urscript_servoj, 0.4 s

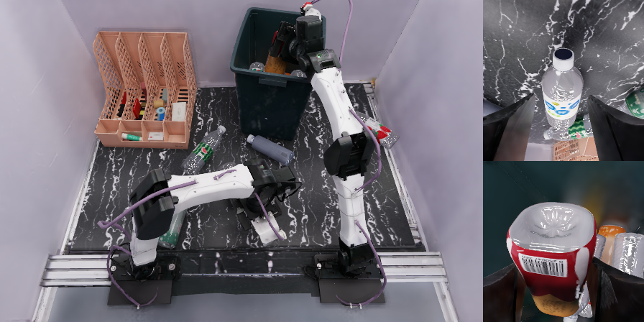R joints 16 136 149 -36 0 27, 622 -115 306, 89 24 -38, 7 -92 -39, 60. L joints -68 110 91 -72 1 87, 163 -10 106, -1 1 -100, -43 91 1, 63. Camera -178 13 947, 51 0 -86, 0 -100 0
servoj([0.2723, 2.3704, 2.5955, -0.6282, 0.0024, 0.4680]) # right
rq_move(83) # right
servoj([-1.1947, 1.9266, 1.5819, -1.2548, 0.0128, 1.5231]) # left
rq_move(74) # left

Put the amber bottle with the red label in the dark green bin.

servoj([0.2624, 2.4267, 2.6570, -0.6646, -0.0502, 0.3230]) # right
rq_move(179) # right
servoj([-1.1953, 1.9261, 1.5854, -1.2490, 0.0107, 1.5201]) # left
rq_move(77) # left
